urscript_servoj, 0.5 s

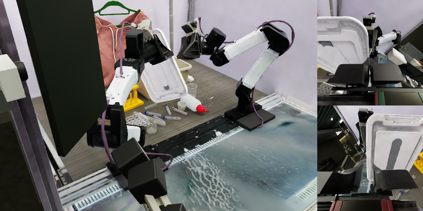R joints 37 65 29 67 -55 54, 127 -12 330, -11 95 29, 85 24 -46, 30. L joints -46 34 44 -7 26 -30, 114 61 356, 31 -95 4, -83 -26 49, 2. Camera -684 659 723, 71 -48 -52, -57 -82 0
servoj([0.6424, 1.1373, 0.5018, 1.1670, -0.9611, 0.9468]) # right
rq_move(168) # right
servoj([-0.7964, 0.5955, 0.7659, -0.1287, 0.4554, -0.5288]) # left
rq_move(249) # left

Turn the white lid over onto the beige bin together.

servoj([0.6421, 1.1387, 0.5037, 1.1556, -0.9599, 0.9489]) # right
rq_move(169) # right
servoj([-0.8039, 0.5983, 0.7708, -0.0686, 0.4477, -0.5222]) # left
rq_move(255) # left
